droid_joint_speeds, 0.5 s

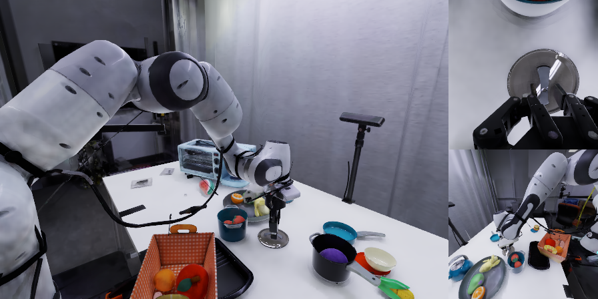R joints 11 50 -6 -94 6 143 56, 671 65 24, -1 -2 -100, 80 60 -2, 32. Camera 121 -423 552, 55 79 -27, 82 -57 -3

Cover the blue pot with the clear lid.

[0.00, -0.03, 0.00, -0.03, 0.01, -0.01, -0.01, 1.00]
